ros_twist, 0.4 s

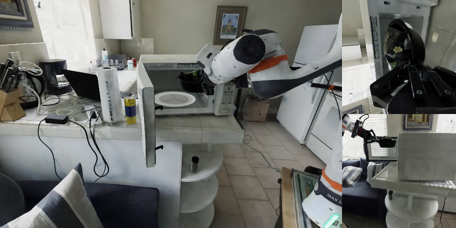R 531 -26 257, 56 -69 -46, -30 35 -89, 10. Camera 288 680 440, 44 -80 -41, -87 -49 2

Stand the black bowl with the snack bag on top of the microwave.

twist: {linear: {x: 0.040, y: -0.047, z: 0.236}, angular: {x: 0.00, y: 0.00, z: 0.00}}
gripper: {position: 0.000}
